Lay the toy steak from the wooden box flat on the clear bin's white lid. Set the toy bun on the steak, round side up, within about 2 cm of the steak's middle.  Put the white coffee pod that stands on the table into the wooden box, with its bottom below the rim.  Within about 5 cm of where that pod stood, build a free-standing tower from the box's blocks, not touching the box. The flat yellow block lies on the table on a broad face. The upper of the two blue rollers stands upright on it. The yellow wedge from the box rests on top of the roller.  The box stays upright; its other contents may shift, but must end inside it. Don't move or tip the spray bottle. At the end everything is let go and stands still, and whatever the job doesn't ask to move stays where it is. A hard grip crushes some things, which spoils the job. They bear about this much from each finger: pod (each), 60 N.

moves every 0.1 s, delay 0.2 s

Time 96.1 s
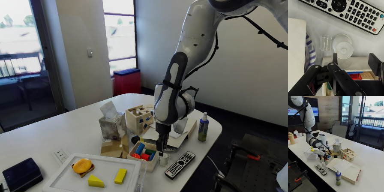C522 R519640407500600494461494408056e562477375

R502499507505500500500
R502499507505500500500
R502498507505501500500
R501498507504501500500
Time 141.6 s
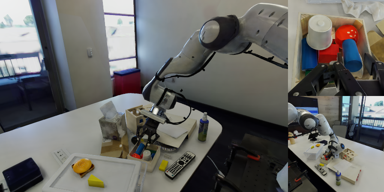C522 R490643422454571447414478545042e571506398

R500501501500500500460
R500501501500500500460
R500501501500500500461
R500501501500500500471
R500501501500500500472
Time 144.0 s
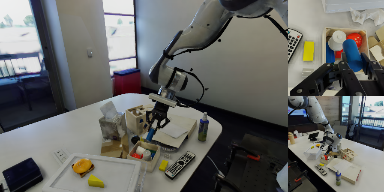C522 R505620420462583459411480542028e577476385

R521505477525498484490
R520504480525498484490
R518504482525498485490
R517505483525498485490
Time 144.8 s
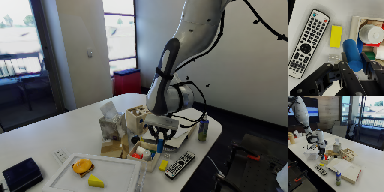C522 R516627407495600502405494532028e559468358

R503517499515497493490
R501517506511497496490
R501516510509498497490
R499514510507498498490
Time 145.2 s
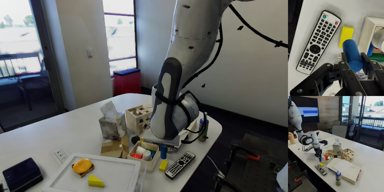C522 R519631401505598519405499530028e548473341

R495512508506498498490
R492512506506498499490
R491510505505498499490
R491509504505498500490
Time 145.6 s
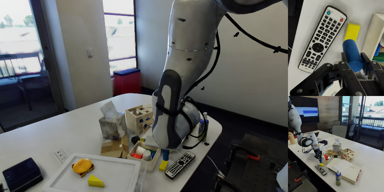C522 R521634402509597523405501530028e544477337

R492508505505498500490
R492507505504498500490
R492505505504498500490
R492504504504498500490
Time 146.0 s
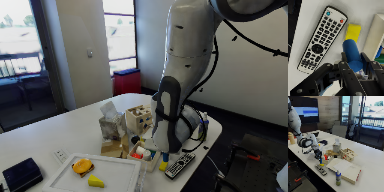C522 R521636402510596525405502530028e543480335

R492503504503498501490
R492503503503498501490
R492503504503498501490
R492503504502498501490
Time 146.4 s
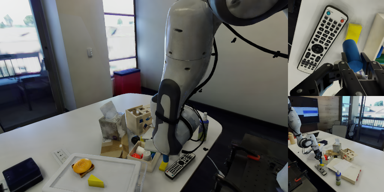C522 R521637402510596526405502530028e542481334

R493503503
R495502502
R497501501
hold
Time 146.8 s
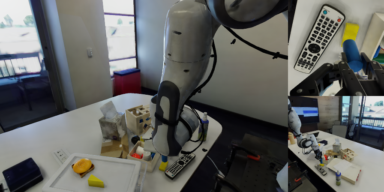C522 R520637403509596527404501529028e541482334

hold
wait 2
R500502498501500500490
R499505497503500499490
R500509497
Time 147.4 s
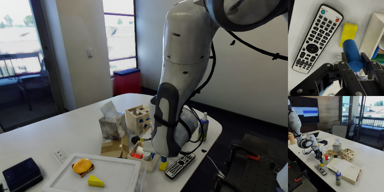C522 R519638403509596528404501529028e541483334

R500511498
R500512500
R500510502
R500508501
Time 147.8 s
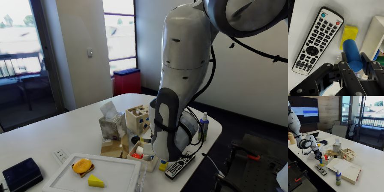C522 R519639402510595530404501528028e539485331

R499507500
R499507499
R499507498
R499507498
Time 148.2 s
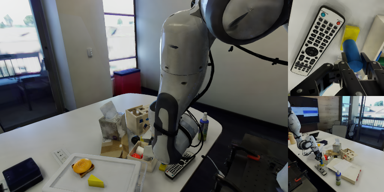C522 R519641403510594531404501528028e538487331

R499507498
R499506498
R499505498
R499504498
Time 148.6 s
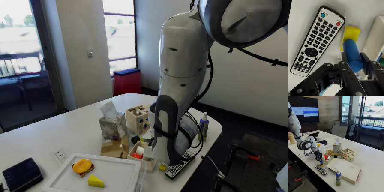C522 R519642403510594532404501528028e538488331

R499504498
R499503498
R500502499499501501518
R500501500499500501518
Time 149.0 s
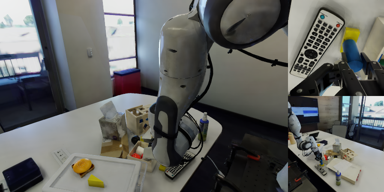C522 R519643402510594531404501528028e537488331

R500500500499500500518
R500500500499500500511
hold
hold
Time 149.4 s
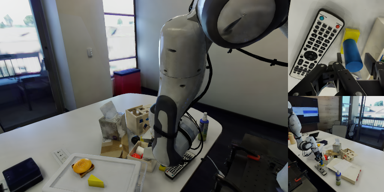C522 R519644402510595531404500529045e537489333

hold
hold
hold
hold
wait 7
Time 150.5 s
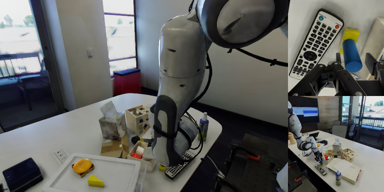C522 R519644402509595531404500529046e537489333

hold
hold
hold
hold
hold
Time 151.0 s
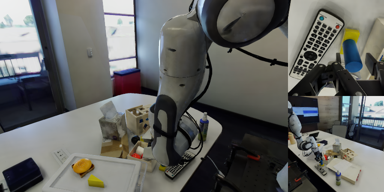C522 R519644402510595530404501529046e538488333

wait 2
R502493496
R504486492
R500468484500498500500
R496451477500496499500
R485443472498488499500
R476442469496482498500
R470445469494477498500
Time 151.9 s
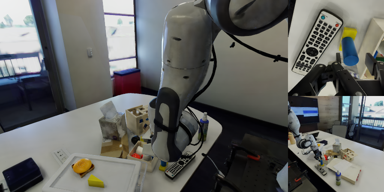C522 R518639401509595530404501528046e540484330

R468447473493476498500
R465453475493475498500
R462458475494475498500
R459468475494476498500
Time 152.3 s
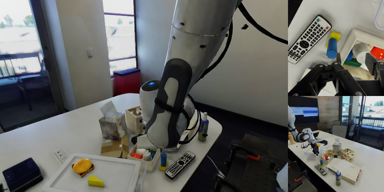C522 R507621391505597525400504503046e550470324

R457476475495477498500
R463485480497481498500
R461494479497482498500
R459501479497482498500
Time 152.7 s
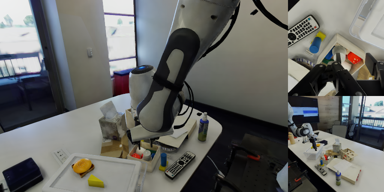C522 R496611384501598519403505478046e557462325

R460504481496483498500
R457507482496483498500
R455511483497482498500
R456514484497483498500
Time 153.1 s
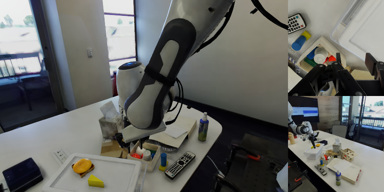C522 R485608377499599514408505460046e557462326

R455517482497483498500
R453519481497483497500
R455519481497483497500
R453520480497483497500
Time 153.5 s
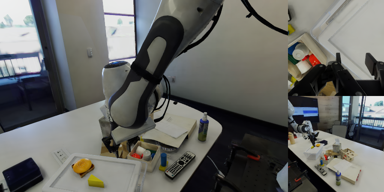C522 R474608371498600509417503444046e554465329

R454521480497483498500
R456521481497484498500
R467521486498488498500
R471520487498490498500
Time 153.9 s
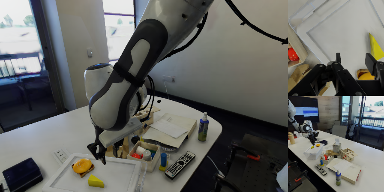C522 R462609365498600505429502430046e549470330

R474520488499491498500
R475519488499492498500
R478518488499493498500
R480518488499494499500
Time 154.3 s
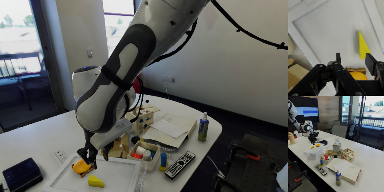C522 R455611362499600502437501422046e546474332

R483518489499495499500
R485518490499496499500
R487517491499497498500
R489517492499497498500
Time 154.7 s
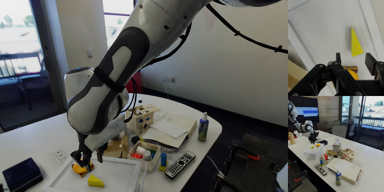C522 R451611360499600501442500419046e544477332

R490516492
R491516492
R492517492500498499500
R493517491
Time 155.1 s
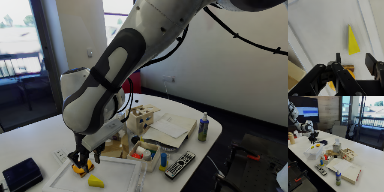C522 R449612360500600500444500417046e543478333

R494517492
R495516492
R495516493
R495515493
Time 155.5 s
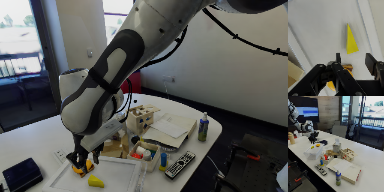C522 R448612359500600500445500416046e543479333

R496515493
R496514494
R497511496
R497505498
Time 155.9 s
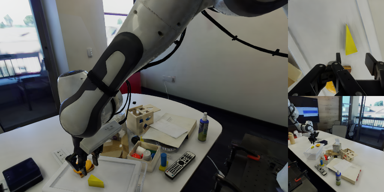C522 R447614358501600500446500416046e542481333

R498501499
R499497500
R500497500
R502497499
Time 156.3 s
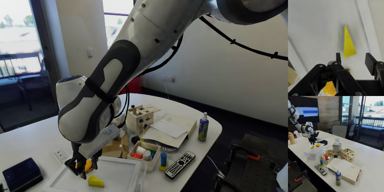C522 R446617357501600500446501416046e540483332

R502498499
R503498499
R503498499
R503498499
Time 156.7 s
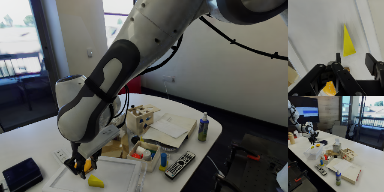C522 R446616357501600500446501416046e540483332

R503498499
R503498499
R503498500
R503498500
R503499500
R502499501
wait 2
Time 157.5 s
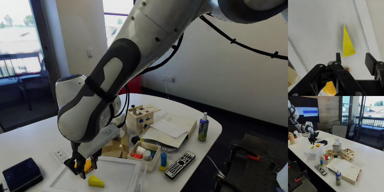C522 R446616357501600500445501416046e541483332

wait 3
R499505500
R499508500
R499512500
R498515500
R496518500
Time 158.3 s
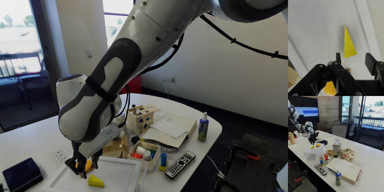C522 R447616357501600500445501416046e541482332

R494520500
R493521500
R491520500
R490518500
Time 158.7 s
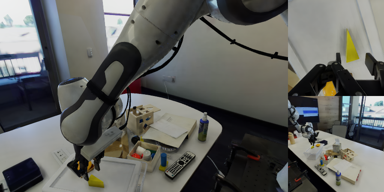C522 R449618357503600500445502416046e540483332

R489515499
R488513499
R487512499
R487512499
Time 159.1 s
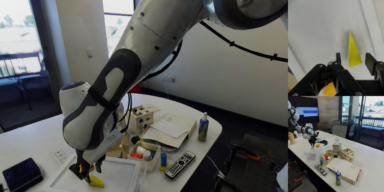C522 R450622358503600501445502416046e539485332

R487512499
R487513499
R487512499
R487512499
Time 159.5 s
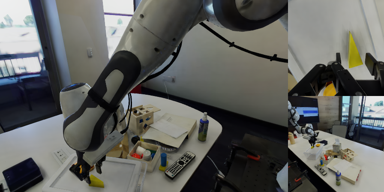C522 R450623358503600501445502416046e539485332

R487510499499500503500
R487510499499500503500
R487509499
R488509499
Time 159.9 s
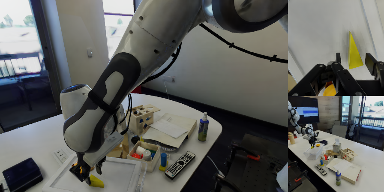C522 R449623358503600501446503416046e539486332

R489508499498500502460
R492506500498500501460
R495504501499500501460
R498501502499500500466
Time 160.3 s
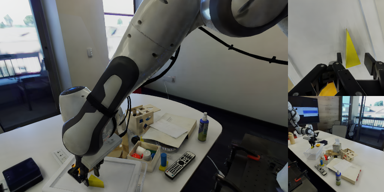C522 R447625357501600501445501416039e538488332

R500499500500500500475
R501499499500499500475
R502499499500499500475
R502499499
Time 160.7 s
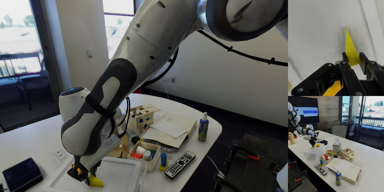C522 R446626358500600500445500417025e537489333

R502499499
R502499499
R502499499
R502499499
R502499500
